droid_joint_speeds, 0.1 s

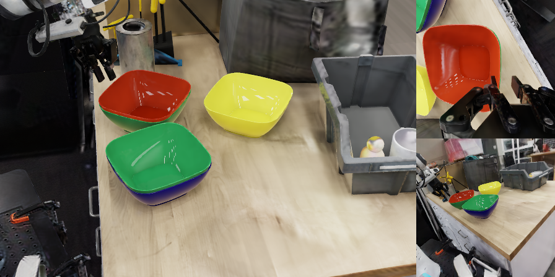R joints 12 3 26 -133 -30 130 21, 442 250 116, 20 -30 -93, -55 76 -36, 32. Camera 36 -918 856, 41 68 -61, 86 -52 0

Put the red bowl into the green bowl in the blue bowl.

[-0.01, 0.05, -0.02, -0.01, -0.07, 0.05, 0.03, 0.64]
